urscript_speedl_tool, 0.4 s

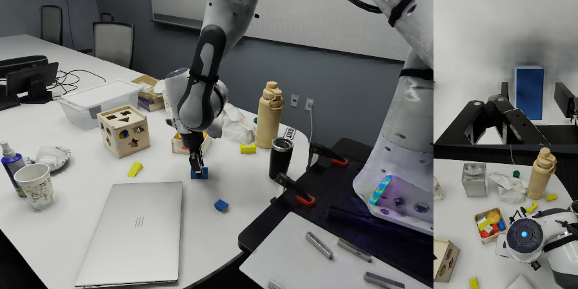R -49 567 743, 18 98 0, 0 0 -100, 56. Camera 599, 1 53 85, 100 -1 0

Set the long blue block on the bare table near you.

speedl(in_tool([-0.002, 0.001, 0.013, 0.00, 0.00, 0.00]), a=5)
rq_move(93)
